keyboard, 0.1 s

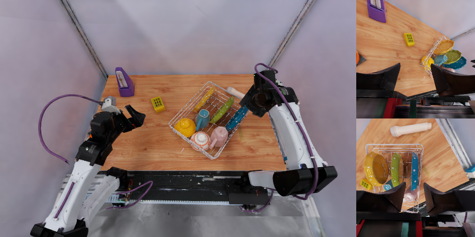R 320 611 414, 24 81 54, 79 15 -59, 56. L -209 616 369, 23 40 89, 87 -49 -1, 91. Camera 855, -1 86 51, 100 2 0

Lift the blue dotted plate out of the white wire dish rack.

R> f3 w2 x1
